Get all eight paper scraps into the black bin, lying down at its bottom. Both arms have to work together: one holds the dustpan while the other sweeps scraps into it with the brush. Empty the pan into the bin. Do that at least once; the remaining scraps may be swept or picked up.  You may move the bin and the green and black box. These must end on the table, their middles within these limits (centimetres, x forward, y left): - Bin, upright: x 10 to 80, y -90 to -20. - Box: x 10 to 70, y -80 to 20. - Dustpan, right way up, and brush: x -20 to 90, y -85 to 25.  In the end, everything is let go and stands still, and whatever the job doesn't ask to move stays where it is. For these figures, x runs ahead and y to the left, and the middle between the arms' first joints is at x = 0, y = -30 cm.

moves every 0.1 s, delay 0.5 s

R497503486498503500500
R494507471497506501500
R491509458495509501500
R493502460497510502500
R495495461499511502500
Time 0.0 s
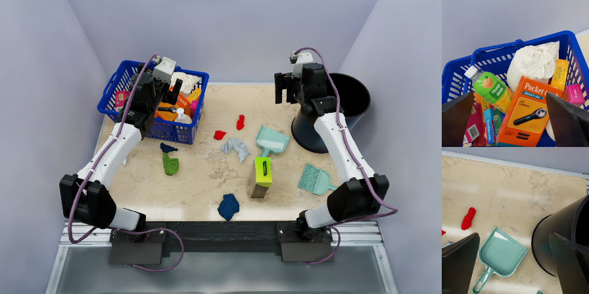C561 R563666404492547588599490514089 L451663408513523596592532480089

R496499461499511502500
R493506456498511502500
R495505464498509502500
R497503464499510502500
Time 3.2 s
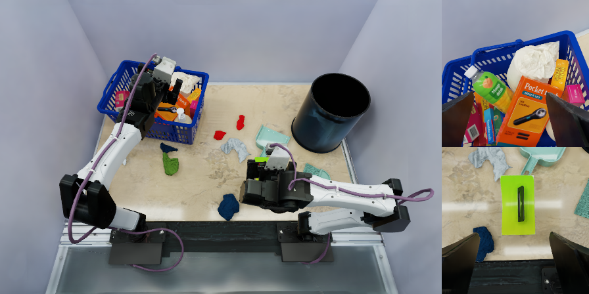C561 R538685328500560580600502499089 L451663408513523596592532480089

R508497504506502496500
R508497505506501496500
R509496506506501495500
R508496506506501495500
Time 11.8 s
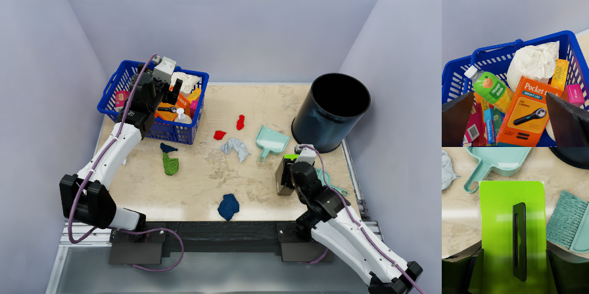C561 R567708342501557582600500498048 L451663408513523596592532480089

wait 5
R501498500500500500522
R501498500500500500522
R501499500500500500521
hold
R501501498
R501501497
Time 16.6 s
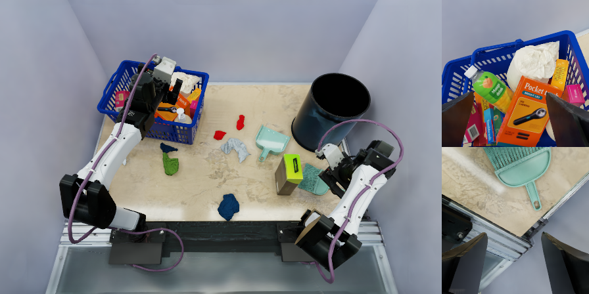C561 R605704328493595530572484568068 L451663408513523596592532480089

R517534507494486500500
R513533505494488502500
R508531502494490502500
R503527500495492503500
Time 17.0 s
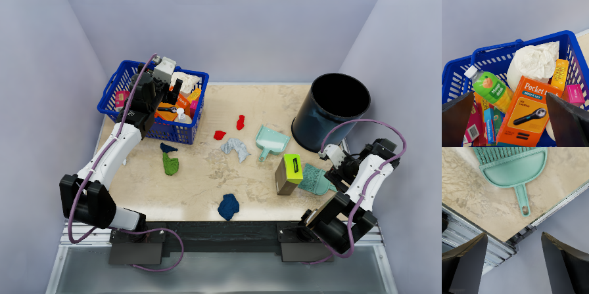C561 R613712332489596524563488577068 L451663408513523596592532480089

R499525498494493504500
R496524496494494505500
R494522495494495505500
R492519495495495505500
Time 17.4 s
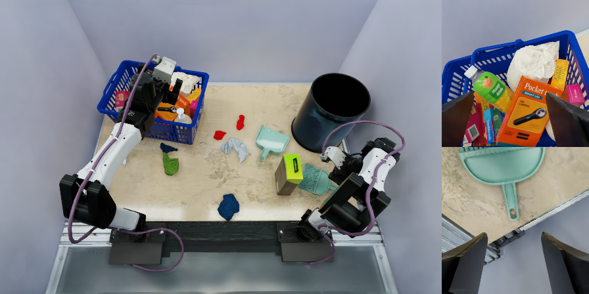C561 R620720336489598518553491584068 L451663408513523596592532480089

R491518495495496505500
R491518494495496506500
R490518494495496506500
R489515494496497506500
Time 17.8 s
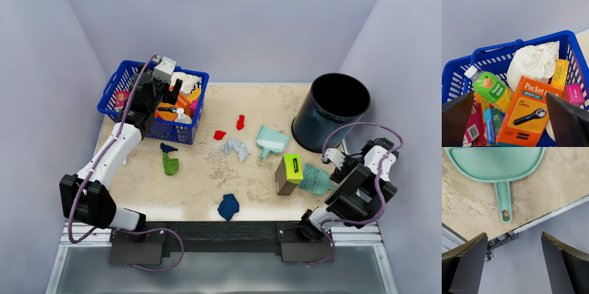C561 R623725337489599513548493588068 L451663408513523596592532480089

R488511494497497506500
R487509493497498506500
R487509492497498506500
R486509492497499506500
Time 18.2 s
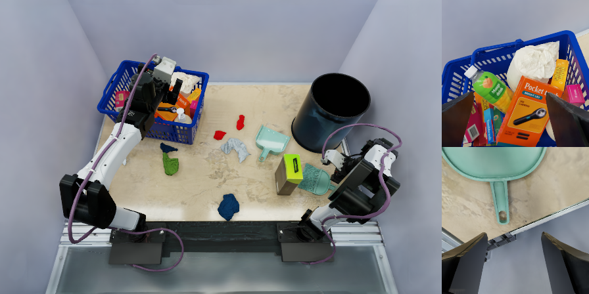C561 R625728338489599511546495589068 L451663408513523596592532480089

R486509492497499506500
R486508493497499506500
R489507494498499505500
R491503497499500504500
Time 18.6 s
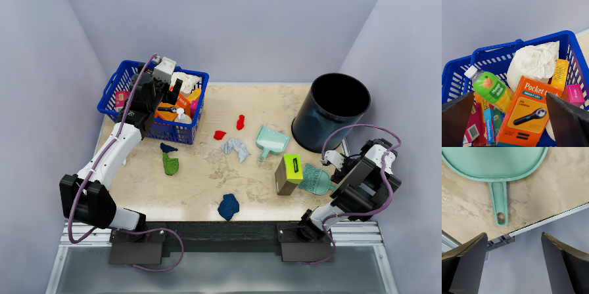C561 R625729338489599510544496590068 L451663408513523596592532480089

R493501498500500503500
R495500499
R496500499
R498499500
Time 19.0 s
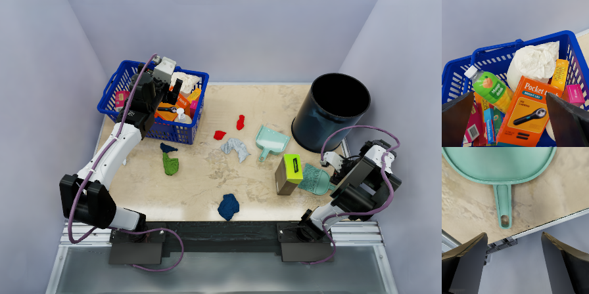C561 R624731337487599508544498590068 L451663408513523596592532480089

hold
hold
hold
hold
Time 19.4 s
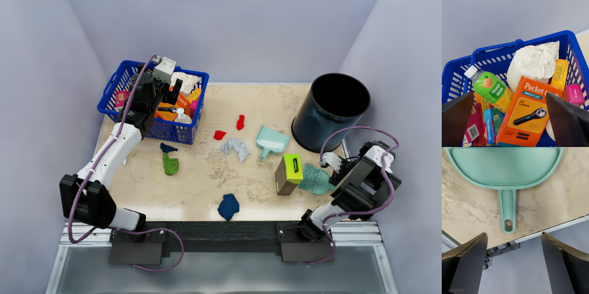C561 R623731337485599508544500590068 L451663408513523596592532480089

hold
hold
hold
hold
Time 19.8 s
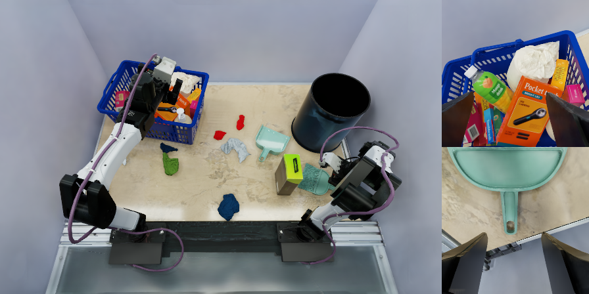C561 R622731336484598507544500590068 L451663408513523596592532480089

hold
R503509501501500498491
R504517501502501498491
R505523502503501497493
R506523502503501497500
R506520503502501497500
R506517502
R504515500501501499500
R502514499
R502514498499501500500
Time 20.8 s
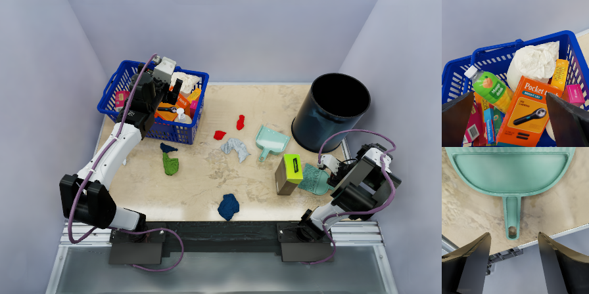C561 R621735336484598507544500590060 L451663408513523596592532480089

R501514498
R501514497499501501500
R501511497
R502508498
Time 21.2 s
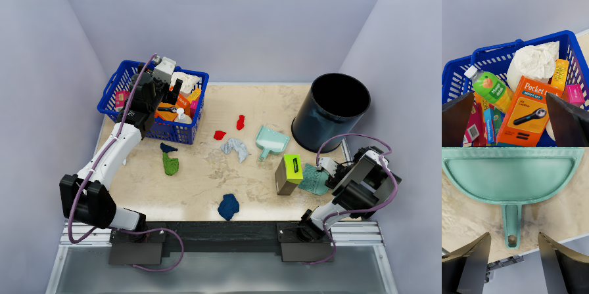C561 R621739336485599508544499590060 L451663408513523596592532480089

R502506499
R502505499
R502505499
R502505499
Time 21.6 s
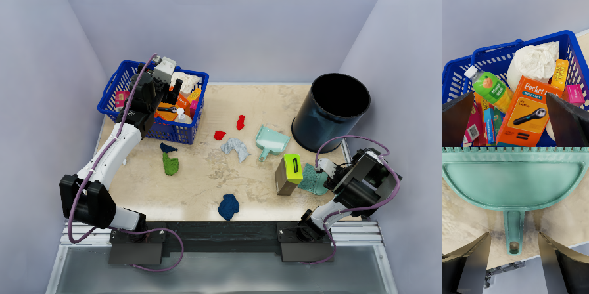C561 R621741335484598507544501590060 L451663408513523596592532480089

R501503499
R502502500
R501502499
R501502500
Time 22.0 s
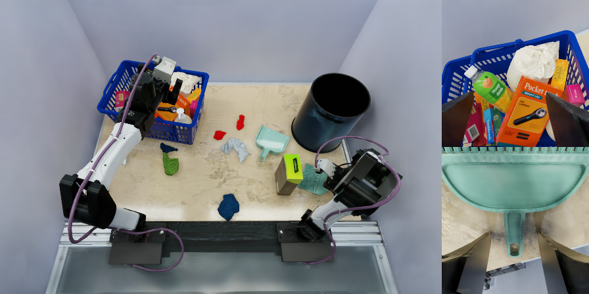C561 R621742335484598507544501590060 L451663408513523596592532480089

R501502500
R501502500
R501502500
R501502500
R501502500
R501502499
R501502499
R501502499500500500460
R501502499499500499460
R500501498499500500460
R498499497498500501477
R496497496498500501479
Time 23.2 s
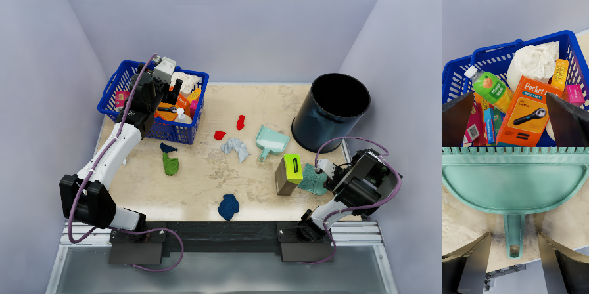C561 R621742335484598507544500590060 L451663408513523596592532480089

R495497495497500502479
R493487492496500503479
R491477491496500503490
R491459490496502503490
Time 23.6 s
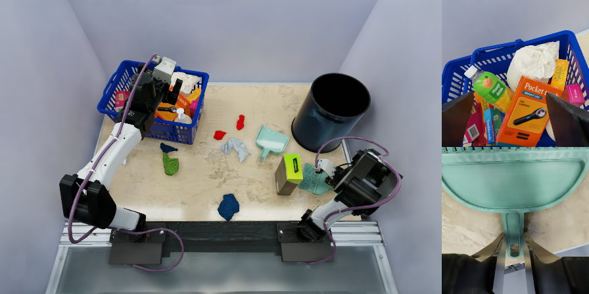C561 R622743336485598509544499590021 L451663408513523596592532480089

R493441492497504502490
R497426497501510498490
R496421496503515497490
R490422489504521498490
R486424486505525499490
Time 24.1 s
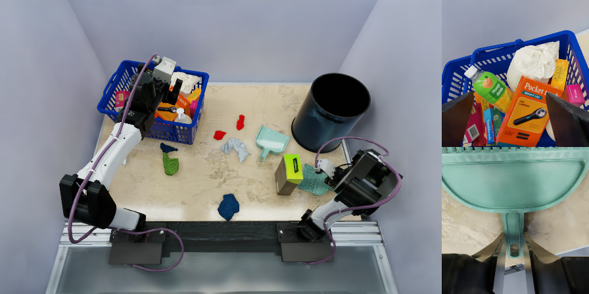C561 R620742334482598506544502590021 L451663408513523596592532480089

R481423485507528500490
R477423486508530501490
R470424488509531502490
R464426490510531502490
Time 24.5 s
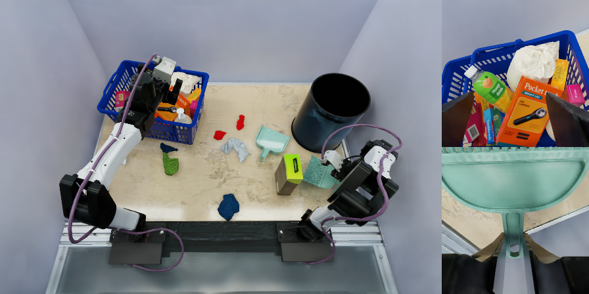C561 R622724336487599511551497586021 L451663408513523596592532480089

R453433497509530503490
R443439502509528503490
R441454505507524504490
R446467503504523503490
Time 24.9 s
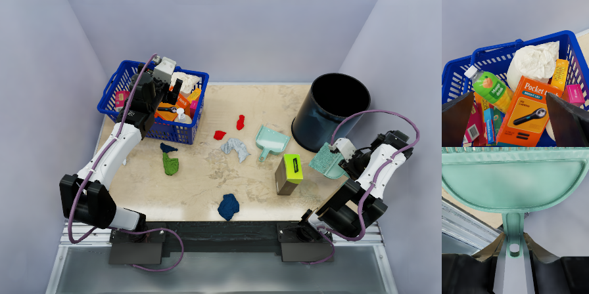C561 R620704334495598521569488571021 L451663408513523596592532480089

R452475502503522502490
R469480499503518500490
R472482501504517500490
R471483502504516500490
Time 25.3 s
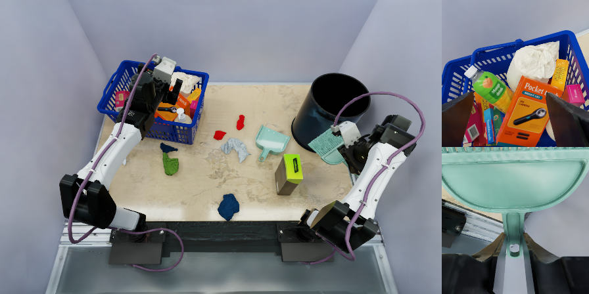C561 R609685336500595532583482552021 L451663408513523596592532480089

R462483506505513500490
R467484506505511500490
R469486506504512500490
R469487507504513501490
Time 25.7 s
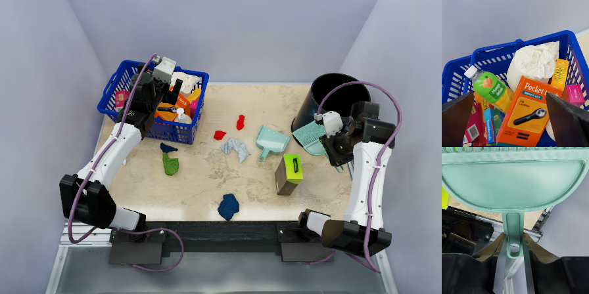C561 R594681339500595532589485543021 L451663408513523596592532480089

R463487509504512501490
R468488507504510501490
R469489506504511501490
R468490506504512501490
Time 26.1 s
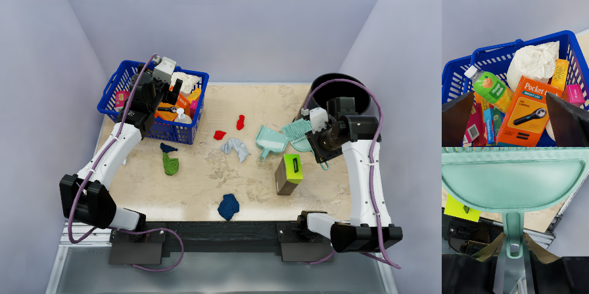C561 R582680342500595531592487538021 L451663408513523596592532480089

R461491507503511502490
R469491506503510502490
R469493506503511502490
R468495505504511502490
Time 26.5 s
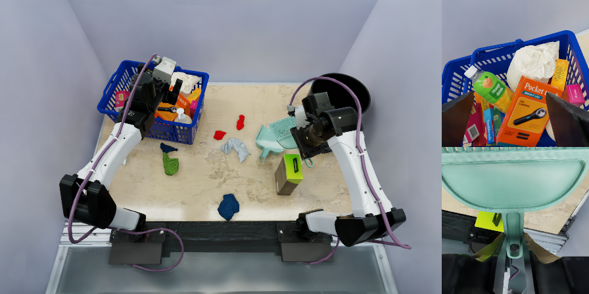C561 R570681344500596529594490534021 L451663408513523596592532480089

R460496505504510502490
R467495505504509502490
R467497507505510502490
R466499507506511503490
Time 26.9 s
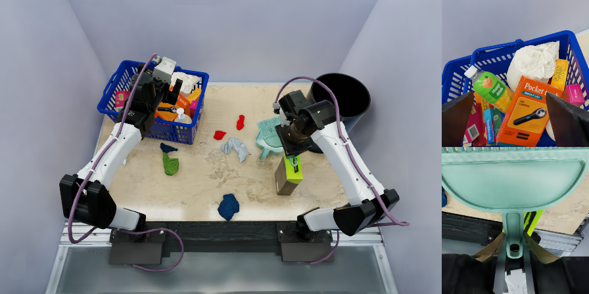C561 R559683346500597525595492529021 L451663408513523596592532480089

R459501506506510503490
R465499507507509504490
R465501507507509504490
R465502506507510504490
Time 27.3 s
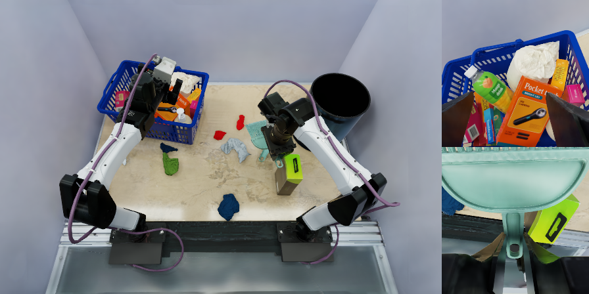C561 R548686346501598520597494524021 L451663408513523596592532480089

R460506503506510504490
R466504504506508503490
R466505503506509503490
R465506502507510503490
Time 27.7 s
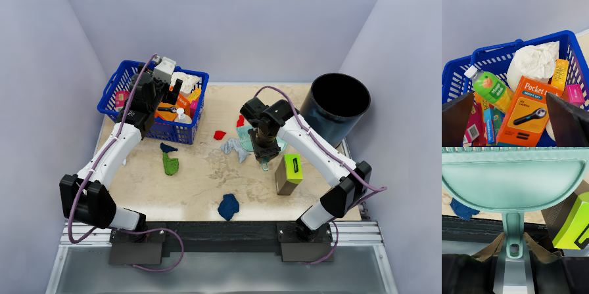C561 R537691345502598517598495518021 L451663408513523596592532480089

R460510500506510503490
R466507502506508503490
R467508502506509503490
R466508502507509504490
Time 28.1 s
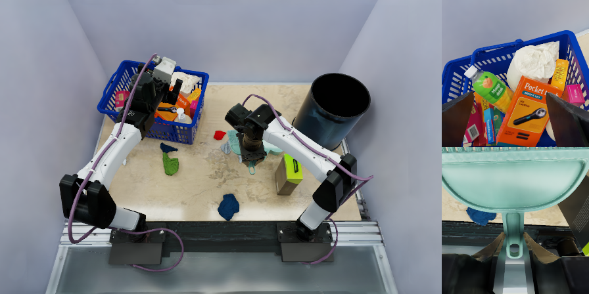C561 R527697344502599516599496512021 L451663408513523596592532480089

R461511499507510504490
R466508500506508504490
R466509500506509504490
R466510500507509504490
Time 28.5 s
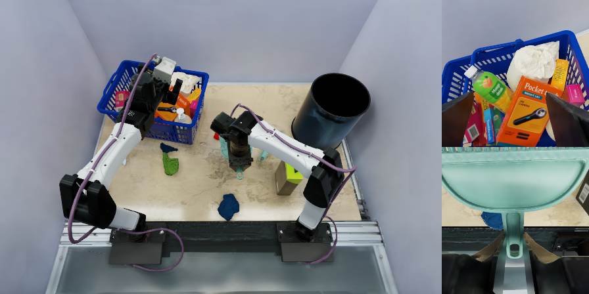C561 R518704342503599514600496506021 L451663408513523596592532480089

R461512497506510504490
R466508498506508504490
R465508498507508504490
R463507499507509505490
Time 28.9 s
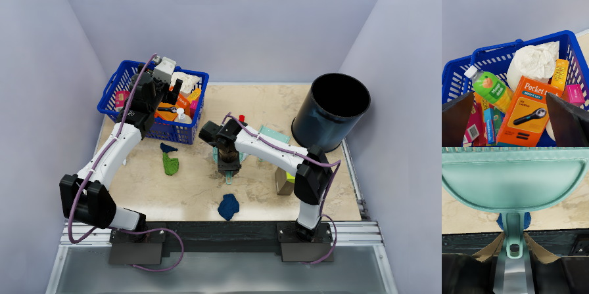C561 R509711340504599513600496500021 L451663408513523596592532480089

R458510496507510505490
R464506497507508505490
R466509496507508505490
R467508497508508505490
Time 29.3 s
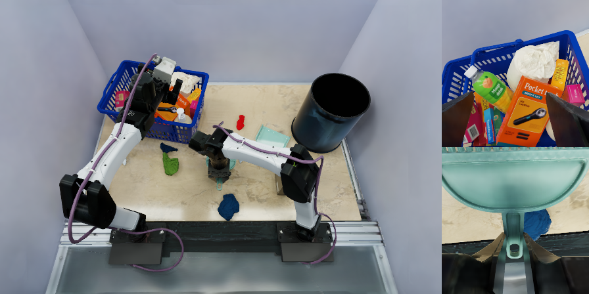C561 R501720337505599512600496493021 L451663408513523596592532480089

R465510496507507505490
R469513497507505504490
R474510500507504505490
R479505503507503505490
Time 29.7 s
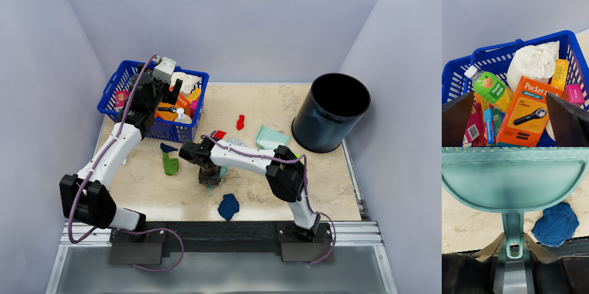C561 R493727334505599512599496487021 L451663408513523596592532480089

R483500504507502504490
R490501502506501502490
R495502501505501500490
R498501501505500500490
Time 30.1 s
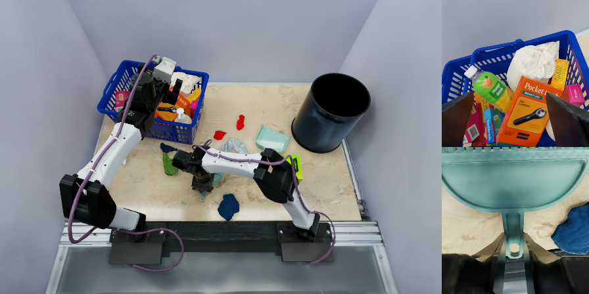C561 R486736331505599512598497482021 L451663408513523596592532480089

R499501501505500499490
R500502501505500499490
R500502501505500499490
R500501501505500499490
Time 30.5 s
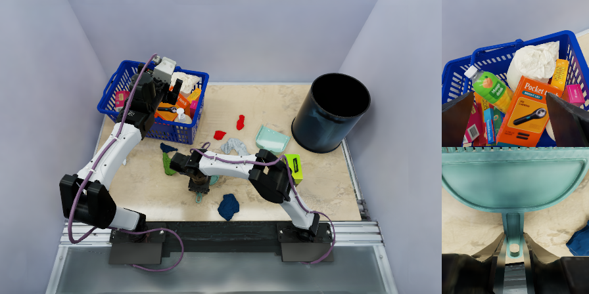C561 R482739331502599514598501480021 L451663408513523596592532480089

R499498501505500499490
R499496501504500499490
R499496501504500499490
R499496501504500499490
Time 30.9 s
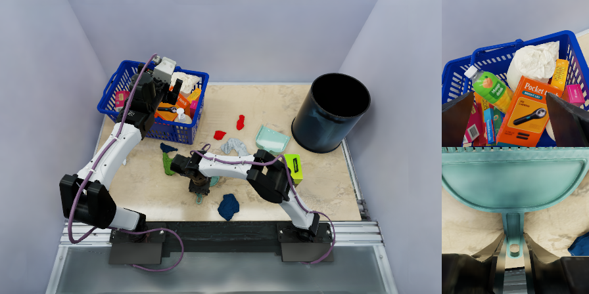C561 R483742331503599514598500480021 L451663408513523596592532480089

R499496501504500499490
R499496501504500499490
R499495501503500499490
R499495502
R499495502
R499495502
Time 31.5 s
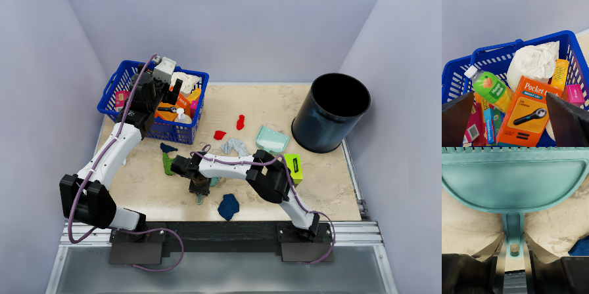C561 R483743331503599515598500480021 L451663408513523596592532480089

R498495502
R498496501
R499497501
hold
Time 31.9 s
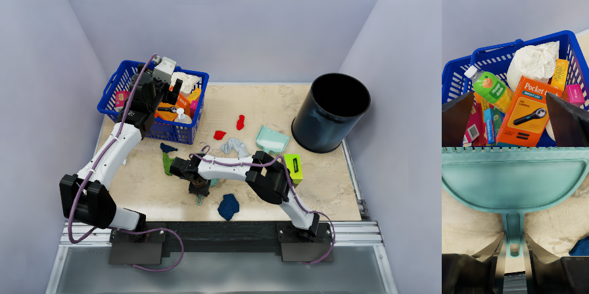C561 R483743330504598517598500480021 L451663408513523596592532480089

hold
hold
hold
hold
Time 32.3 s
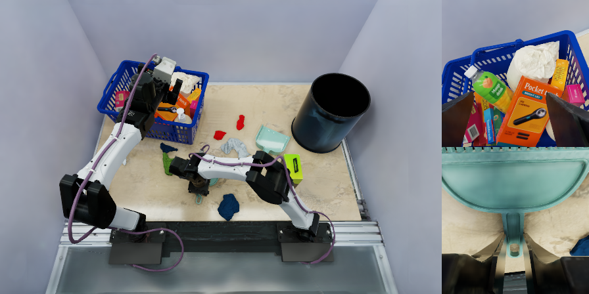C561 R482742331503598518598500480021 L451663408513523596592532480089

R500499500500500501525 L496504486497498500472
R500499500500500501525 L492508472494497501472
R500500500500500500523 L488511458491495501479
R501500499 L489509459492495501500
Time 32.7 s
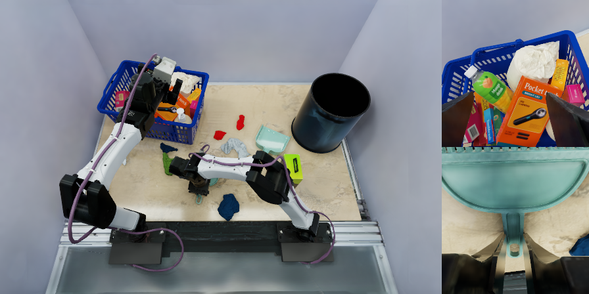C561 R483742331504598518598500480021 L451663408513523596592532480089

R502498499 L490507457492495500500
R503496499 L490512456492495500500
R504494498499500499500 L489519452490495501500
R504494498 L490517460491495501500
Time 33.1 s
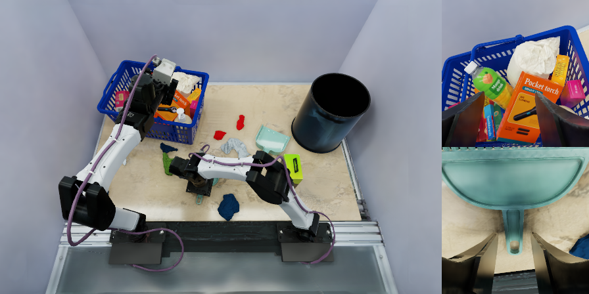C561 R483742331504598518598500480043 L450664405512526596592533480062

R505486499 L490514460492495500500
R505477501500500499500 L489516460492495500500
R505469502 L488521453490495501500
R503470502 L490517462492495501500
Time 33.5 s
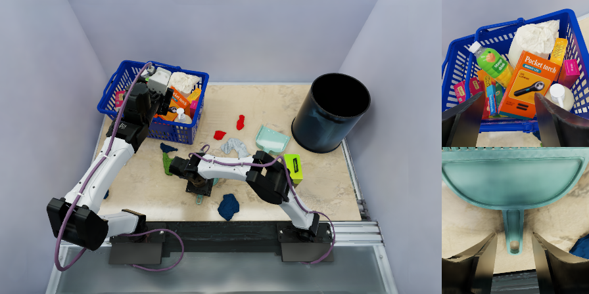C561 R483742331504598518598500480044 L448664392508530595593532482061

R506468507503501501500 L490516462492495501500
R510468512504502501500 L489520461492494501500
R514466517505503501500 L487525454490494502500
R512471517505503501500 L488520462492495502500
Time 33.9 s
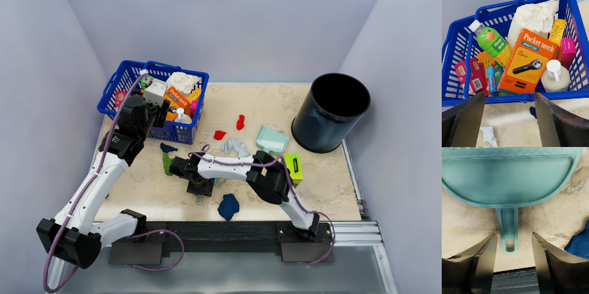C561 R484740330506598517598497480044 L445666381505535594593531483061

R515473520506504501500 L486518462492494501500
R518477523507504500500 L486522462491493502500
R523479526508505499500 L486526455490493502500
R521483522507504499500 L488524464491494502500
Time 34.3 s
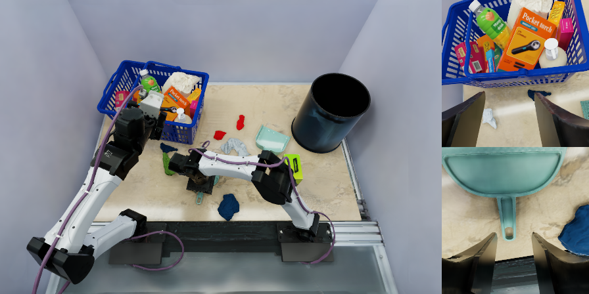C561 R485734331506598518598497480044 L443667369503539592594531484061

R526484521507503498500 L485524463491493501500
R529486519508503496500 L484526462491492501500
R533485522509503495500 L486531456489492502500
R536483526511504495500 L489535454490493501500
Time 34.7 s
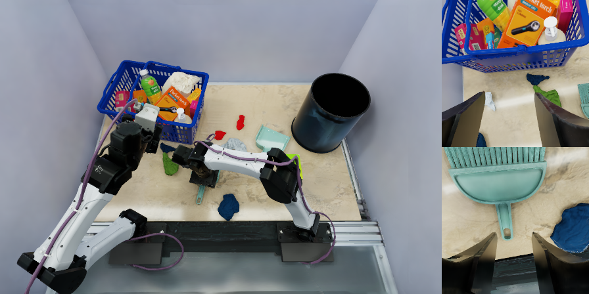C561 R488728337506597522597500475044 L441669358501542591594530485061

R539482527513504494500 L489537456490493500500
R537484525513503494500 L488536462492492500500
R535487523513503494500 L493537468493493499500
R534489523514502494500 L499537473494493498500
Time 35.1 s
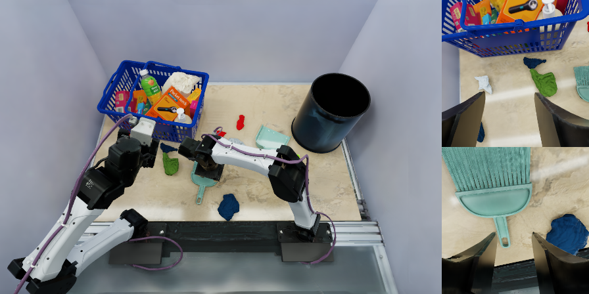C561 R493723343507596528595501470044 L440673347501546589595527485061

R534491524515502494500 L504538475495494496500
R532492524516502495500 L509537480496494496500
R529492524516502496500 L513536484497495497500
R528492523516502497500 L516534488498495497500
